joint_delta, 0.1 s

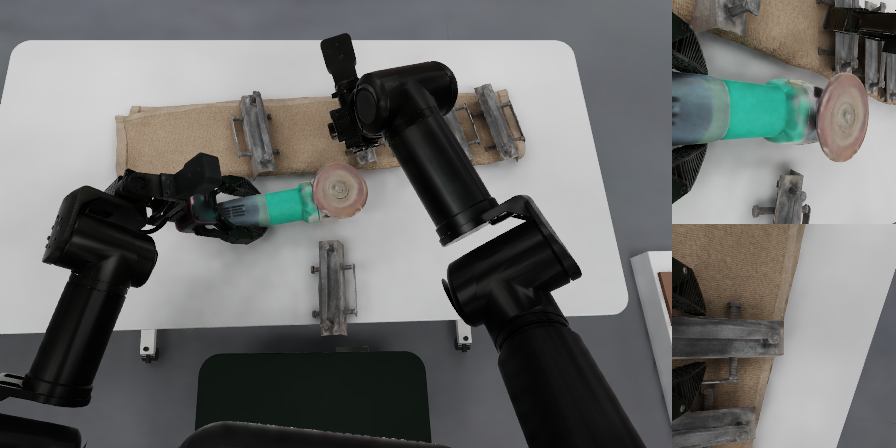R joints -58 -1 38 -48 -50 68 -36, 623 -87 29, 44 -9 -89, 22 -95 21, 44. L joints -13 23 -17 -94 -18 22 -72, 446 92 22, 15 -71 -69, -98 -20 0, 59. Camera 152 -2 858, 31 -5 -95, -1 -100 4

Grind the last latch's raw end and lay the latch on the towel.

R502498499494498502498501 L500500500500500500500459
